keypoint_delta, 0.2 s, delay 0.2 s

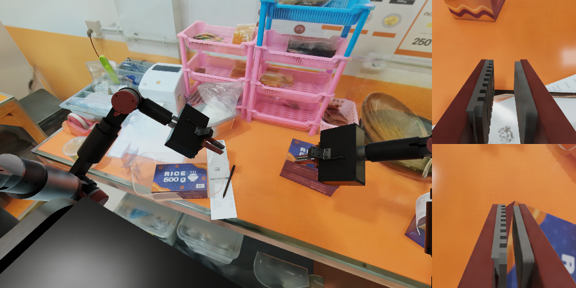R 247 466 388, -54 70 47, 21 -43 88, 4. L 10 476 442, 81 58 -11, -23 14 -96, 11. Base. Head 27 46. Camera 608, 0 72 70, 100 0 0

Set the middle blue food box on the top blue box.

R591507494496491508498497500 L596501528497499490500499480 B500500500 E499500
